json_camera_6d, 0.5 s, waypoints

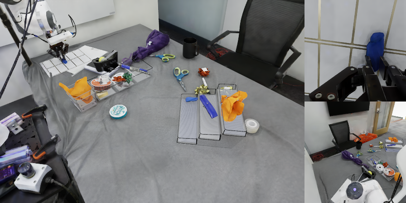R -571 -269 1257, 7 74 67, -71 51 -49, 18. Camera 632, -6 -73 -68
{"arm": {"position": [-0.571, -0.269, 1.257], "rotation": [0.703, 0.443, -0.556, -0.708, 0.513, -0.486], "gripper": 0.018}}

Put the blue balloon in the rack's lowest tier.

{"arm": {"position": [-0.555, -0.300, 1.201], "rotation": [0.657, 0.476, -0.585, -0.751, 0.480, -0.452], "gripper": 0.001}}
